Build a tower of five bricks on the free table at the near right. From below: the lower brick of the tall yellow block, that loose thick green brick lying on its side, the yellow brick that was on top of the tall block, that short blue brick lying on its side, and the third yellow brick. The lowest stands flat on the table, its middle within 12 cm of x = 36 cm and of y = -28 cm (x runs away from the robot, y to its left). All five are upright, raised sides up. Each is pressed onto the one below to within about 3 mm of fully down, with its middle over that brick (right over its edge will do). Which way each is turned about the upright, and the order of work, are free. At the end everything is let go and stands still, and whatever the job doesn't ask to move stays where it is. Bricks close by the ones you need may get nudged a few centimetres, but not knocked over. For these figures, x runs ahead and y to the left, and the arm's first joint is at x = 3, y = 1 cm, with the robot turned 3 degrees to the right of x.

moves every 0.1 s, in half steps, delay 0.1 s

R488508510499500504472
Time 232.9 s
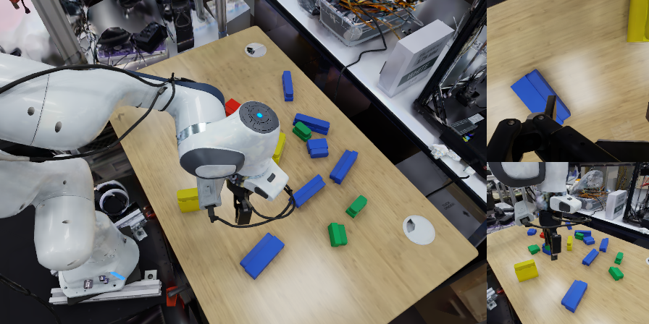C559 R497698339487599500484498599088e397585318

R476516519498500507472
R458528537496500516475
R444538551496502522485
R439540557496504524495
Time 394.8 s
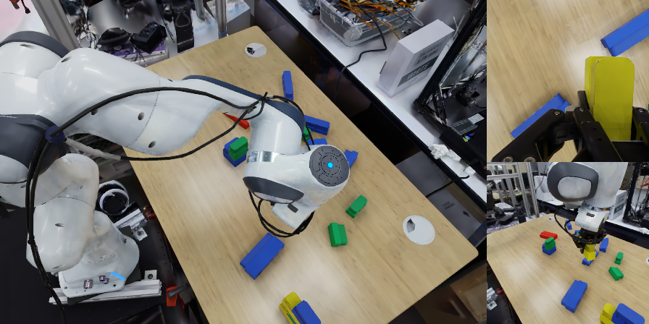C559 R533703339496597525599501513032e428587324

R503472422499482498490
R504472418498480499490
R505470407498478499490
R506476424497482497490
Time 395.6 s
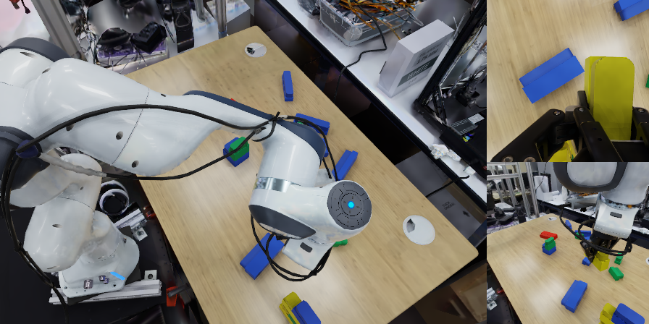C559 R533695317493597525597500526032e428587320

R508484419498480499490
R510486416498478501490
R512484403498476501490
R513490421498480501490
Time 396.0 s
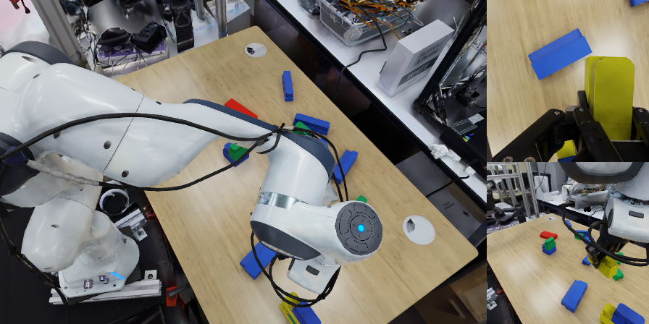C559 R533691307492597524594500533032e428587319

R514492417498478501490
R515492413496476501490
R514492409496474501490
R516492400498472501490
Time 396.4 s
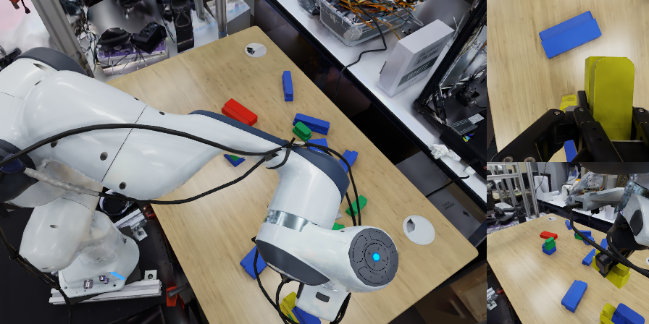C559 R533689296490597523591500541032e431588317

R514494401498470501490
R515500419498474501490
R515512434498478501490
R514522446496480501490
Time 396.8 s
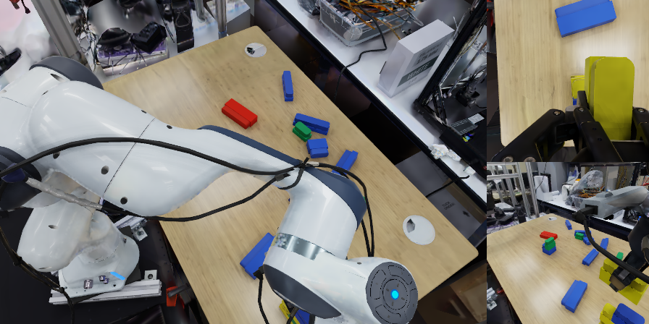C559 R533687285488597523587499549032e435589315

R512534461496484501490
R510540470496486501490
R510538476498490501490
R512536478498492499490
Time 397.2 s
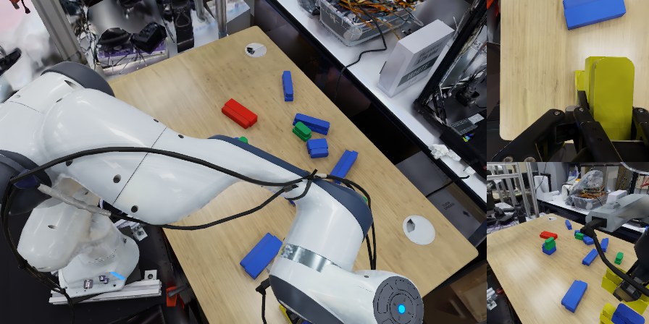C559 R533691283486596522585500553032e437590314

R512534478497494497490
R514532477496494495490
R513532480496494495490
R511532480496494495490
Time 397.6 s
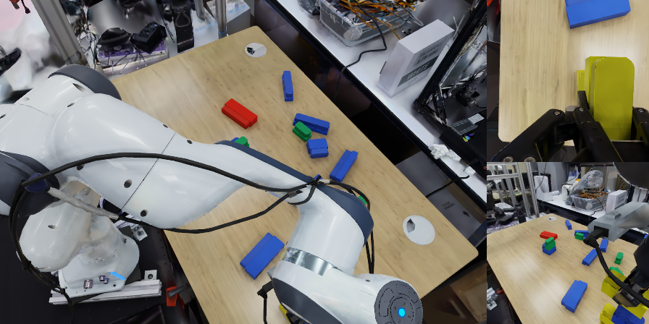C559 R534694282485596522584501554032e439591314

R510532483496494495490
R510526483496494495490
R508522485498494494490
R508518485499494496490
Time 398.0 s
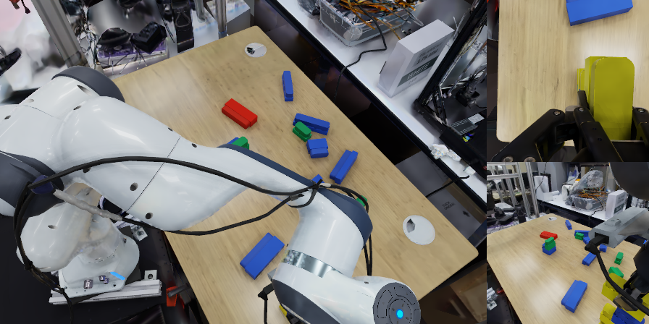C559 R534696282485596521584501554032e440591314

R508516485499496496490
R508514485498496494490
R508514485498496494490
R507512488499496496490
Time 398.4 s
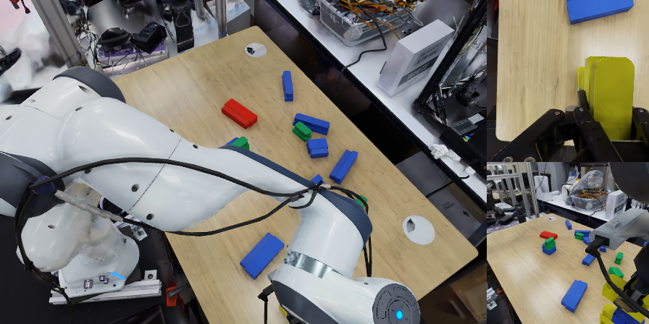C559 R534697281486597521584501555032e440591314

R505510495
R504506499
R505502503
hold
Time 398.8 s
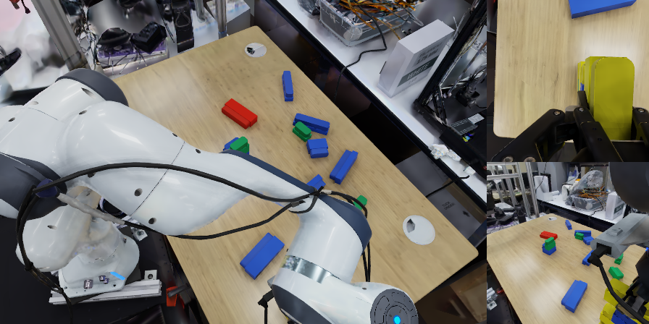C559 R535698280486597521583500556032e441592313

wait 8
R499502498
R498506499
R498512499
R498516499
R498522499
R498526499
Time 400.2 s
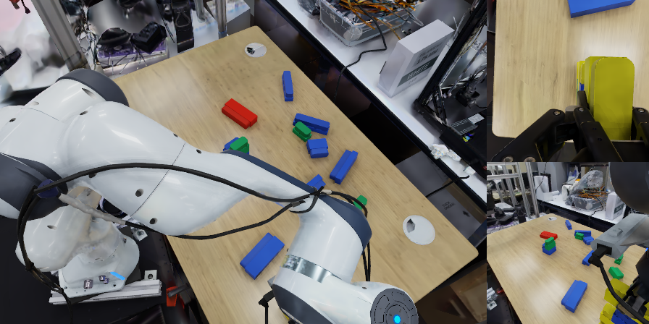C559 R535699280486597520583500556032e441592313

R496528499
R496526501
R496528501
R498528501
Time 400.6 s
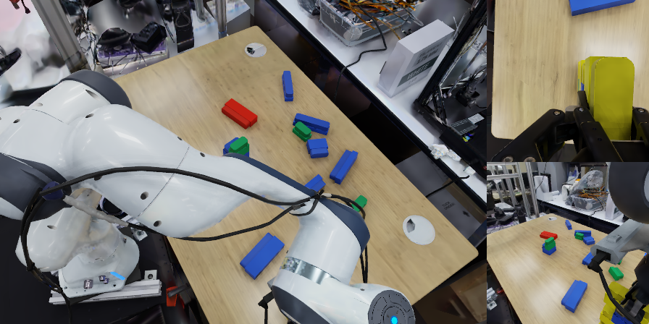C559 R535701280486597520583500555032e442592313

R499522502
R499518502
R499512502
R499510502
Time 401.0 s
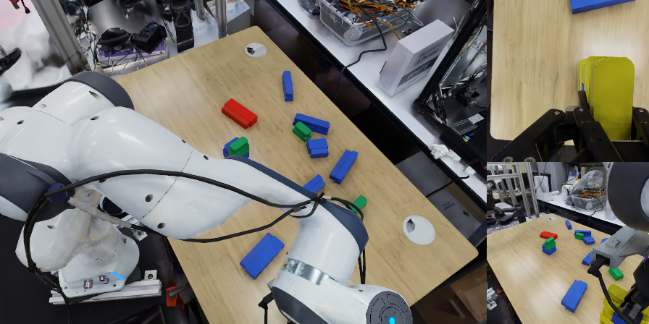C559 R535703280486597520583501555032e443593313

R499508502
R499508502
R499508502
R499506502
R498504501
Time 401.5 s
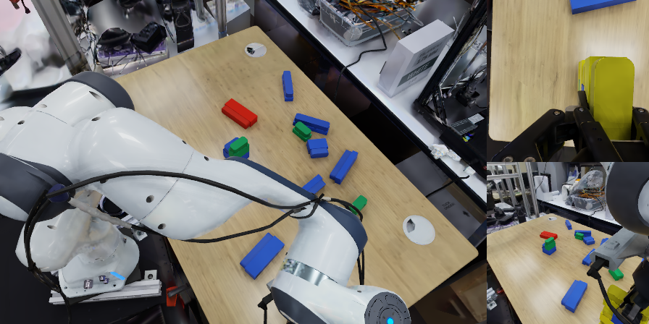C559 R535704280486597520583500556032e443593313

hold
hold
R500504500
R500510500
R498516501
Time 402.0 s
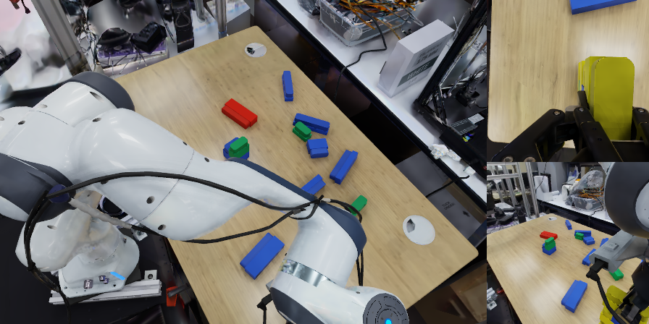C559 R535705280486597521583500556032e443593313

R498520501
R496520501
R496514501
R496512501
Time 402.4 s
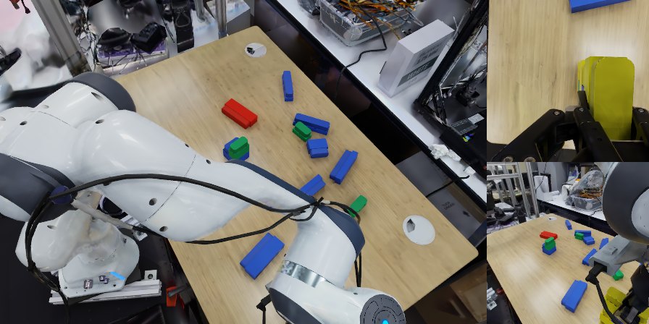C559 R535706280487597521583499556032e443593313

R496512501
R496512501
R496512501
R496510501
R496510501
R496510501
R496510501
R496510501
R496510501
R496510501
R496510501
R498506501498498501521
R498502501498498501521
R498500501498498501521
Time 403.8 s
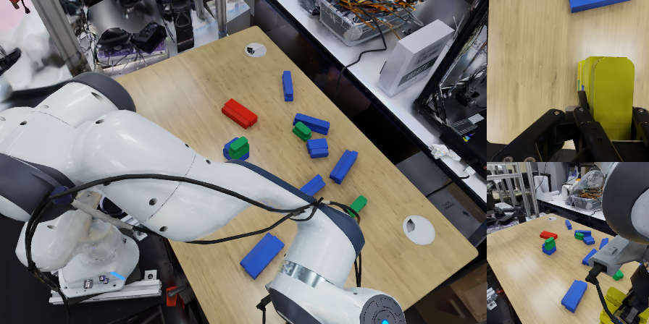C559 R534707280487597521583499556039e444593313

R500496500498498501514
R504476499
R506462498
R505434496
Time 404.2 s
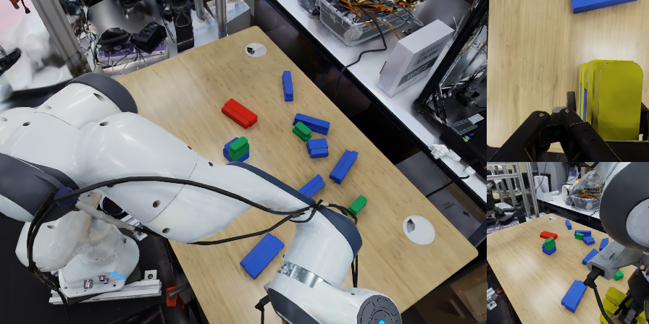C559 R534708280486597521583500556053e444593313

R506408498
R502380499
R498360499
R493358496
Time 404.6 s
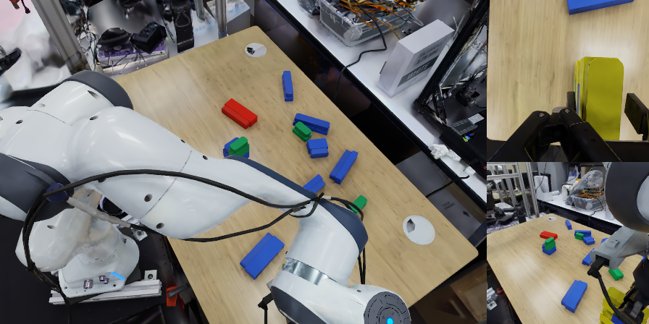C559 R536699281488597521582498557053e441592313

R490364494
R488390493497504505535
R487412491495504505535
R487440491495504505532
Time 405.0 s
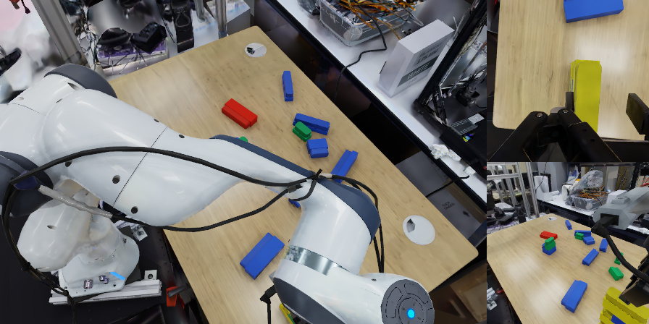C559 R536685281489597522582497558065e438590314

R487456491495504505523
R485466492495504505514
R485468492495504505505
R485468492495504505500
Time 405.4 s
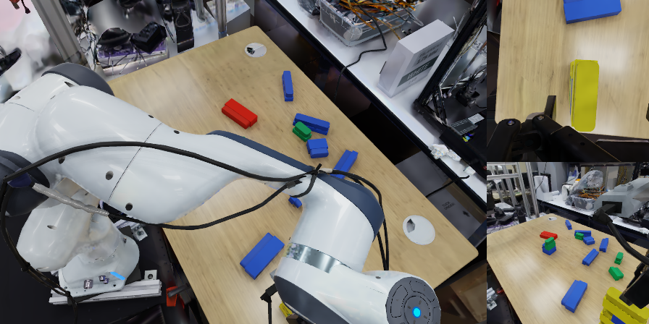C559 R536683281489597522581497558088e437590314

R486468494495504505500
R490470494497504505500
R493478498
R496488499
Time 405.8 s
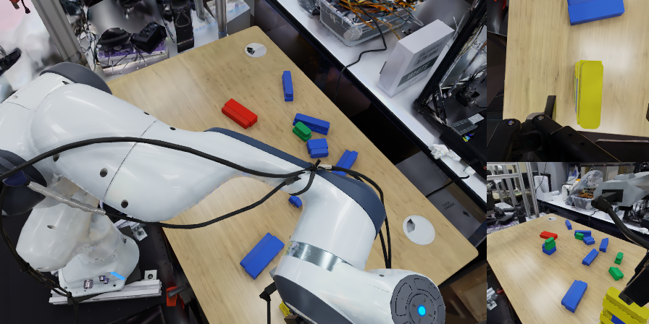C559 R535680280487597521583499557088e436590314

hold
R501504502
R503506503
R503506503
R502504501
R502504501
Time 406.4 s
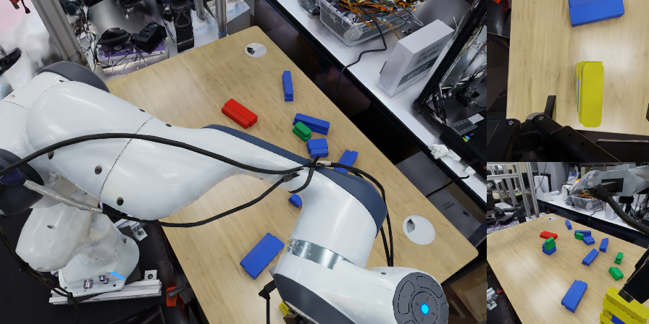C559 R534679280486597520583500556088e436590314

R502504499
R502504499
R502504499
R502504499
hold
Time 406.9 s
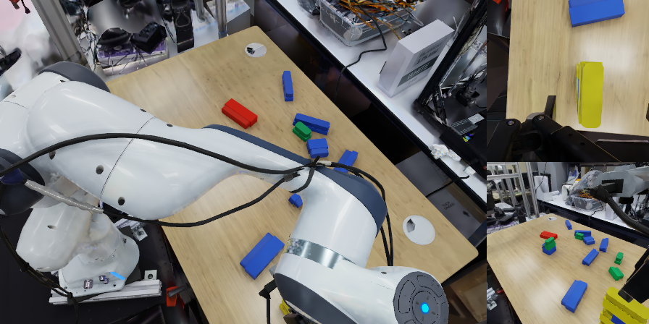C559 R534679280486597520583500556088e436590314

hold
hold
hold
hold
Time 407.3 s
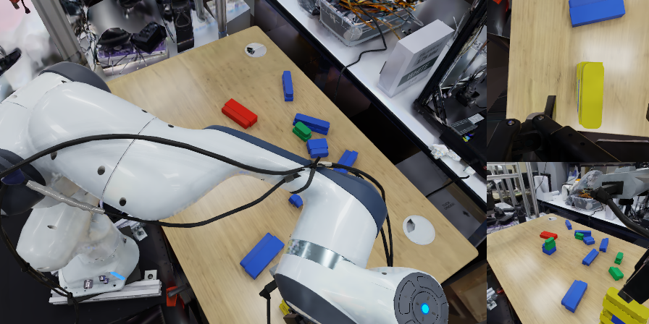C559 R534679280486597520583500556088e436590314

hold
hold
hold
hold
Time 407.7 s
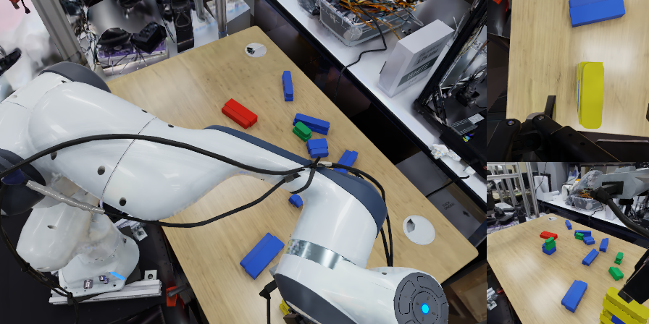C559 R534679280486597520583500556088e436590314

hold
hold
hold
hold
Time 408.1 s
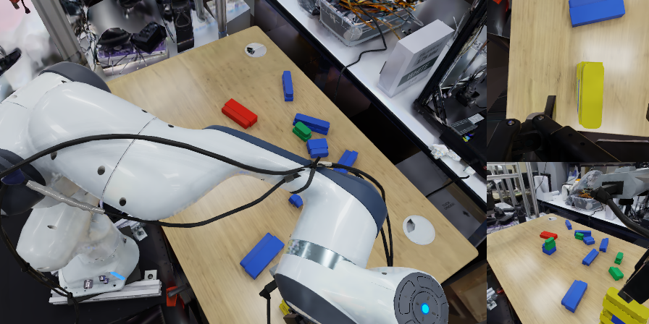C559 R534679280486597520583500556088e436590314

hold
hold
hold
hold
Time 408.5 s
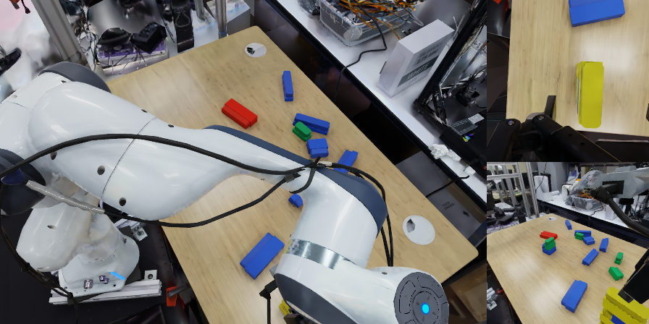C559 R534679280486597520583500556088e436590314

done
